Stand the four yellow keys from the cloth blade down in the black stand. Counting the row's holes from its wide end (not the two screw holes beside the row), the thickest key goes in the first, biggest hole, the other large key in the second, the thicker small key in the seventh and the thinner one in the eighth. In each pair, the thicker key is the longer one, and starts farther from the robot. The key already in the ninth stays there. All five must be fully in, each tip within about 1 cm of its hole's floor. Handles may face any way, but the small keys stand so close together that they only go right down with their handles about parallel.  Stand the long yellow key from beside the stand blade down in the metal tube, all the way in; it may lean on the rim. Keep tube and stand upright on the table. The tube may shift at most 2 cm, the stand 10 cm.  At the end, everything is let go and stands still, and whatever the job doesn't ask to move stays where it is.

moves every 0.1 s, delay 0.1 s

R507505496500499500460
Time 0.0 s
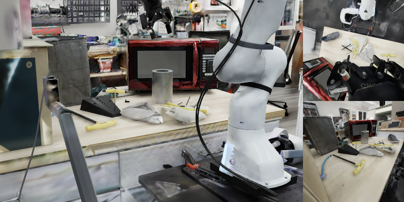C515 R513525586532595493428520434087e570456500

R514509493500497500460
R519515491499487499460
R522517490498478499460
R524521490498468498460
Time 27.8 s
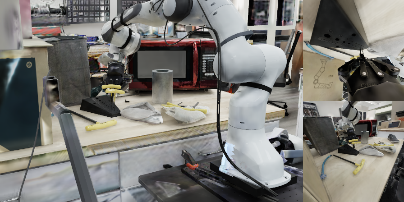C515 R459591593493572430600500490003e536498558

R501504499
R502505499
R502507499
R502508499
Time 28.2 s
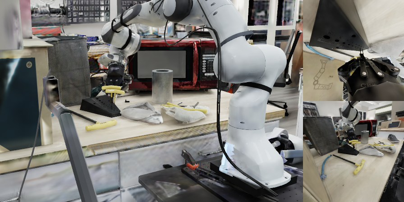C515 R459592593493572431599500490003e536498558

R501506500
R501504500
R501502500
R501502500
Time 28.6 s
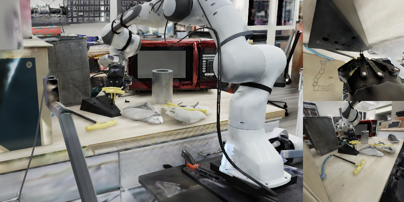C515 R459594593493572431599500490003e536498558

R501502500
hold
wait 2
R501502500500499501514
R501502500500499500511
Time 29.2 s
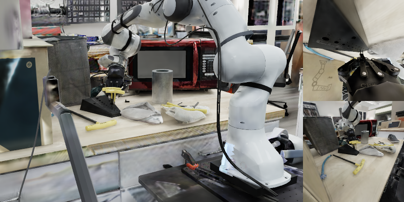C515 R459594593493572431600501491004e536498558

R501501500500499500509
hold
R499500501
R499499501
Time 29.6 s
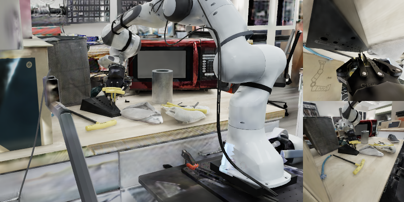C515 R459594592494572431600501492013e536498558

R499499501
R499499501
R499499501
R499500501
R499499501
R499499501
R499500501
R499500501
R499497507502500500500
R500495513503500500500
R501487517508500499500
R502480519512501498500
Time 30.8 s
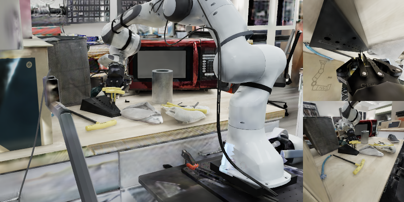C515 R459593594493573432600502492013e536497557

R504468518517501497500
R507456515521502496500
R525456518527505493500
R545460521532508491500
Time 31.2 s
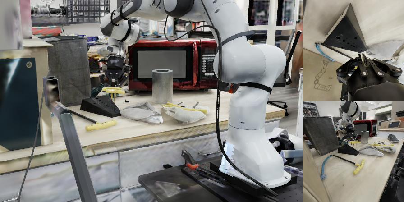C515 R459585602494584445600502493013e537491554

R570473521537510490508
R588483518538511490508
R601494506539512490506
R606502495539512490500
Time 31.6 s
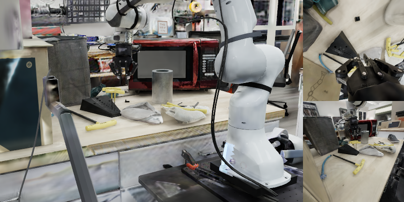C515 R473577615500598481599497487021e545474540

R606508481539512491500
R603512469538511493500
R595515459537510495500
R567512458525507499500
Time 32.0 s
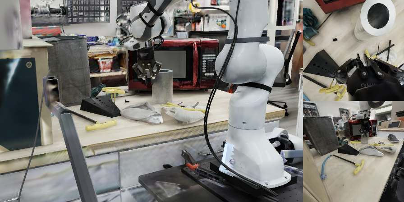C515 R503579619514596523597492476022e558461522

R559512457523507500500
R542507467517506502500
R541510471519507501500
R541514471520507501500
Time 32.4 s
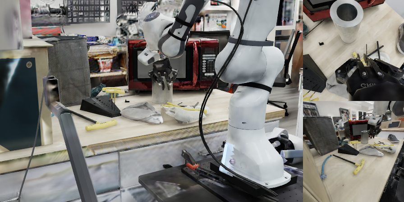C515 R519582611519587545595494471022e568457511

R532516475518507501500
R523516477514506501500
R512510483508505502500
R508505489505504502500
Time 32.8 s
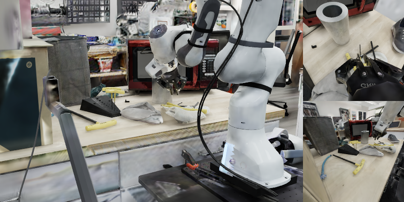C515 R528586607523578558594497467022e570456508

R507501492503504502500
R507501493502503502500
R507501492502503502500
R507501492501503502500
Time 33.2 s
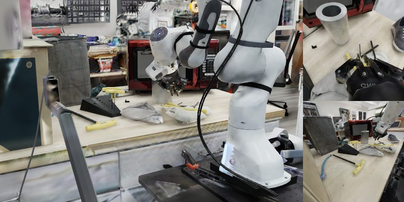C515 R528587606523577560594498466022e570456508

R506501492501503501500
R504500494
R502499497
R501499499
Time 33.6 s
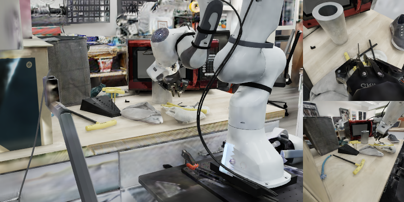C515 R529587604523576560593500464022e571456506

hold
hold
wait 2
R502504510503500499500
R505508519506500497500
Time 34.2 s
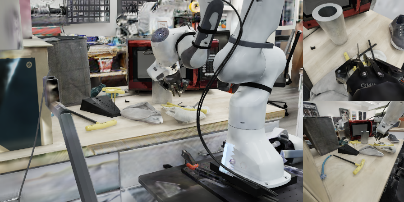C515 R530587604524576561593500464022e571456506

R507515525509500496500
R505522527509500496500
R501526526508500497500
R497523521505500498500
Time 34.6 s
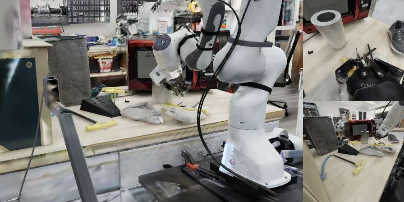C515 R533588609526569568593500464022e569457509

R495523516
R495521512
R495520510
R496518509
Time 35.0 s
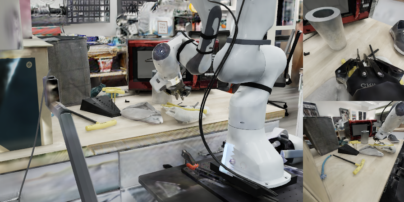C515 R534593612527566570593500464022e565458516

R496517508
R497517507
R497517507
R497517507
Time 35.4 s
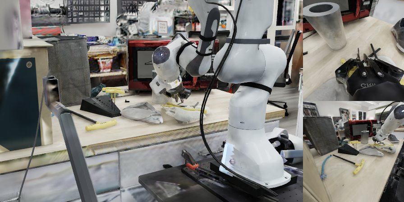C515 R534596613527566571593500464022e563459519

R497514507
R497511506
R497509506
R497508506
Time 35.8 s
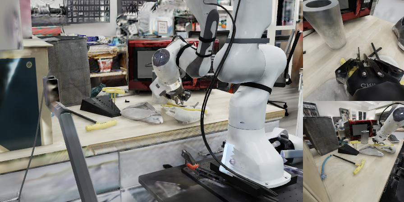C515 R534598613527566570593500464022e562460521

R498507505
R498507505
R498507504
R498506503
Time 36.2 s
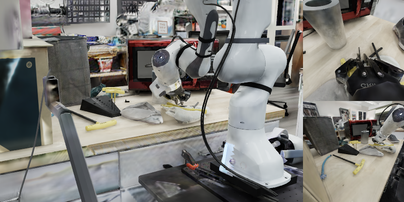C515 R533598614527566570593500464022e562460522

R499504502
hold
hold
R501498500
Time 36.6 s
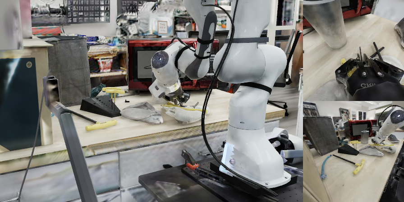C515 R533600615527566570593500464022e561461524

R501497499
R501498499
R501498499
R501498499
R501498499
R501498499
R501498499
R501498499
R501498499
R501498499
R501499499
R501499498
R501500498
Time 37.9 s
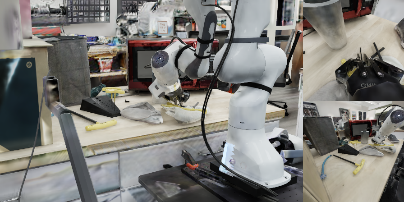C515 R533600615527566570593500464022e561461523

R501500498
hold
hold
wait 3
R500501500500500500478
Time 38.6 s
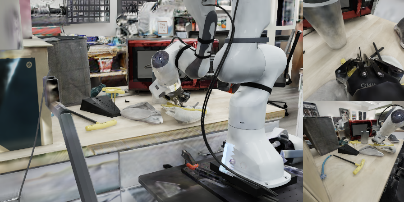C515 R533600614527566570593500464022e561461523

R500501500500500500478
R500501500500500500481
R500500500500500500491
hold
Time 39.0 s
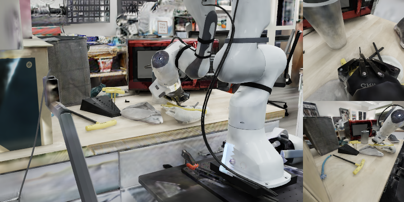C515 R533600614527566570593500464003e561461523

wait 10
R499492500
R499484500
R494476499493498500497
R489471498486496501497
R478467496479494501497
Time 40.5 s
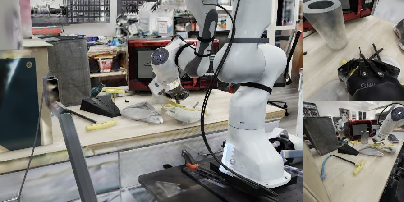C515 R532597615527568569593499464003e563460521

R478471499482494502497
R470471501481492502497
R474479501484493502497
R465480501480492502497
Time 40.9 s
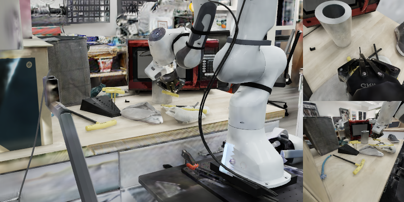C515 R526588613523580556595495469003e567458514

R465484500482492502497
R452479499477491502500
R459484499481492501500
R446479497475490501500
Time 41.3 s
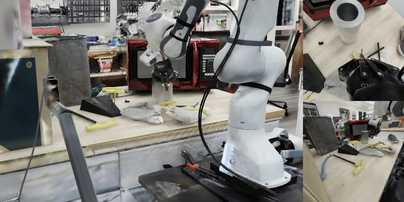C515 R517582613517590541597493476000e567457512

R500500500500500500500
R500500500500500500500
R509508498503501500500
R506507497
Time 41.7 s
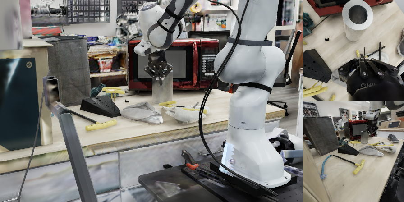C515 R513577613516593534597491479000e567457512

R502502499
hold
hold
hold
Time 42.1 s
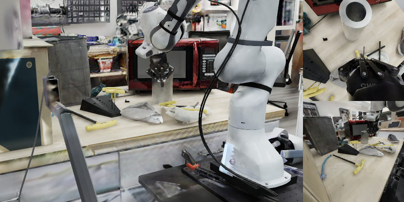C515 R514578612515592535597492479000e567457512

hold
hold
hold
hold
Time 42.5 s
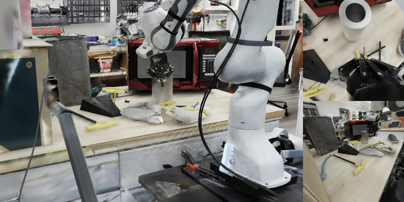C515 R514578612515592535597493479000e567457512

hold
R501493496502502498522
R503485493504503497522
R509494483507506494519
R516503475509507493509
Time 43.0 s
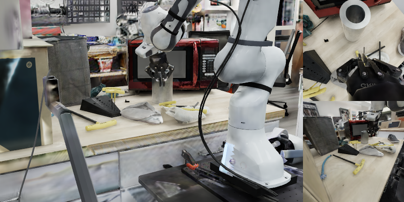C515 R514577612516591538597492477017e567457511

R518510473508507493500
R517516477506507494500
R515516485505506495500
R512515491504505496500
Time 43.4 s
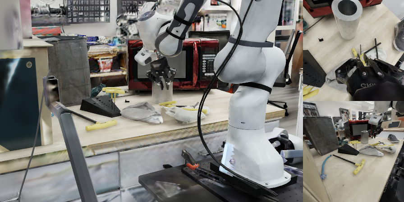C515 R517581605523587544595490471021e568456507

R510513495503504496500
R507512497502503496500
R505510499501503497500
R504510500501503497500
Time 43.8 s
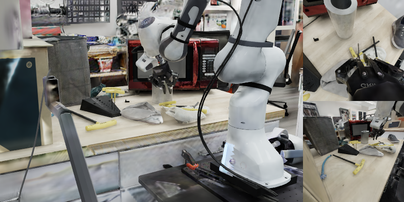C515 R519584603526585546594489468021e568457507

R503511502501502497500
R503512502501502497500
R503513503501502497500
R502510503500502497500
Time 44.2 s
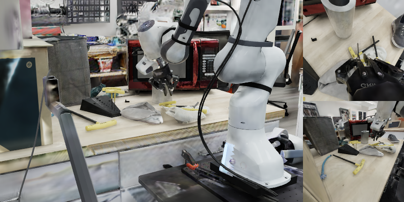C515 R520586602527584547594489466021e567457508

R501508503
R500505503
R499503504
R499502504
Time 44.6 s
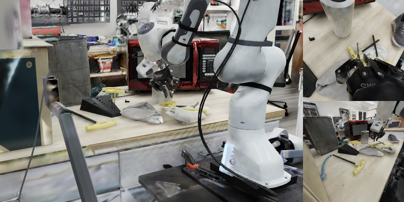C515 R521588602528584547593488466021e566457510

R500502504
R499502504
R499502504
R498501504
R499501502
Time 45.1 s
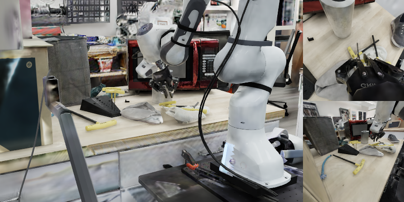C515 R521588602530583547593487465021e566457511

hold
hold
hold
hold
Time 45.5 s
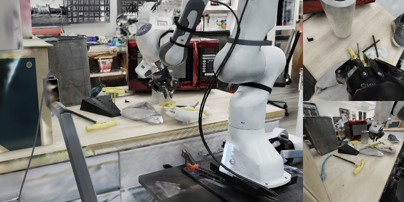C515 R520589603530583547593486465021e565457512

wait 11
R504502509
R508505519
R510512526
R509518530
R505524529
R501523523
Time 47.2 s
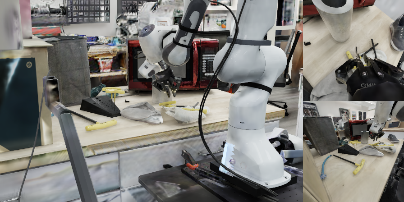C515 R525589608531582548592485464021e565458514

R497525516
R495524511
R495523508
R495520507
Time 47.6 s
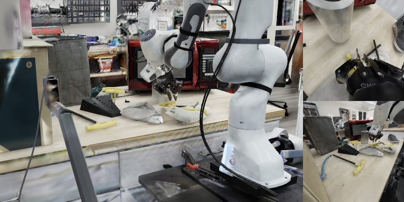C515 R526594611532582548592485464021e563459519

R496518506
R496517506
R496518506499499503500
R497518505499499503500
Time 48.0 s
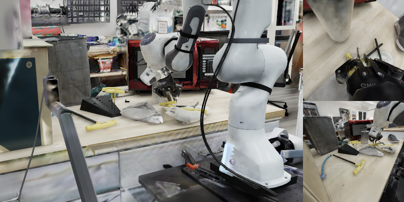C515 R526597611532582548592485464021e562460521

R497516505
R497513505
R497510505
R496509506
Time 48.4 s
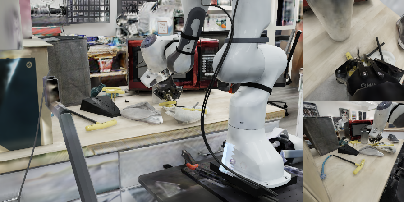C515 R526599611531582548592486465021e561461523

R496508506
R496508506
R497508505
R498506504
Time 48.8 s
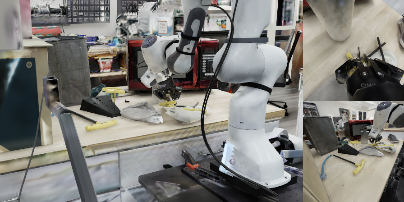C515 R525600611530583547593487465021e561461523

R498504502
R498501501
hold
R500499498
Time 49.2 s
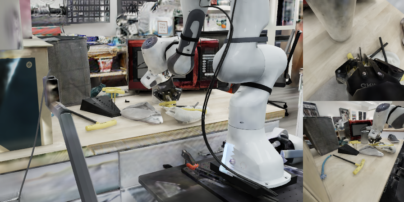C515 R525601613529583547593487465021e560462525

R500499498
R500499498
R500499498
R500499498
R500499498
R501499498
R501499498
R501499498
R501499499
R502499499
R502499499
R502499499
R502499499
R502499499500500500478
R502499499500500500478
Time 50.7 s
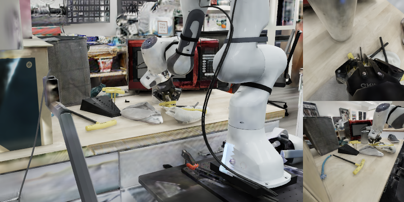C515 R525601613529583547593487465020e560462525

R501499499500500500482
R500499499500500500492
hold
hold
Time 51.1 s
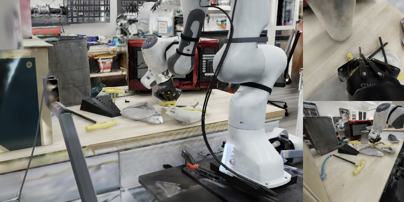C515 R525601612529583547593487465003e560461525

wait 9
R499491500
R499482500
R490471505492500502497
R482464508485499504497
R465458516477497507497
R469467516482496505497
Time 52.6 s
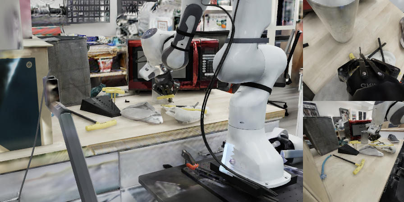C515 R522594613526588540593489464003e562460521

R457468520478495507497
R443471516472495509497
R427468515465495512497
R414469508461494514497
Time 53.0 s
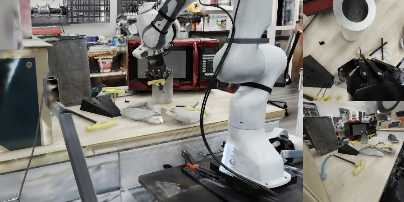C515 R510581615518596520594489468003e561460521

R408474502459493515497
R409483489458493516497
R411489481458493517497
R426499477461494517497
